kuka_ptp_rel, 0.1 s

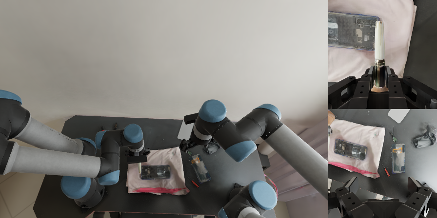R joints -204 -117 116 -89 -89 19, 149 -104 312, 0 2 -100, 34 -94 -2, 85. L joints -213 -110 148 -128 -90 89, 178 162 77, 0 0 -100, -19 98 0, 18. Camera -177 32 1065, 57 1 -82, 5 -100 2

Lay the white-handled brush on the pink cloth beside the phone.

L: PTP_REL {A1 -3.54, A2 -1.63, A3 2.46, A4 -0.77, A5 -0.02, A6 -2.71}
L: GRIP(0.0)
